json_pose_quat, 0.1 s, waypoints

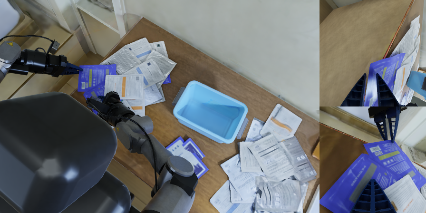R 302 252 17, 16 84 -51, 89 10 44, 0. L 346 413 15, 57 -50 -65, 48 -44 76, 18. Camera 100 -202 1041, 29 21 -93, 59 -81 0
{"right": {"position": [0.302, 0.252, 0.017], "rotation": [0.204, -0.498, -0.714, -0.449], "gripper": 0.000}, "left": {"position": [0.346, 0.413, 0.015], "rotation": [0.381, 0.830, 0.369, 0.174], "gripper": 0.018}}

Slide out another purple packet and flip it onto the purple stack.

{"right": {"position": [0.302, 0.253, 0.017], "rotation": [0.198, -0.495, -0.716, -0.451]}, "left": {"position": [0.354, 0.406, 0.015], "rotation": [0.385, 0.831, 0.362, 0.174], "gripper": 0.017}}
